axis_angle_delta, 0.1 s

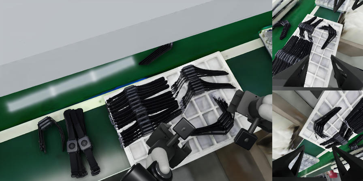R 282 -292 178, 12 -5 -99, 75 66 6, 82. L 290 -83 157, 31 -65 -70, -90 -43 1, 64. Camera 225 71 891, 31 -11 -94, -34 -94 0

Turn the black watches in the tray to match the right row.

right position: -0.1 0.0 -2.1; rotation: 0.18 0.25 -0.95 6.4; gripper: 8.2
left position: 0.0 0.0 0.0; rotation: -0.84 0.47 0.27 0.1; gripper: 6.5
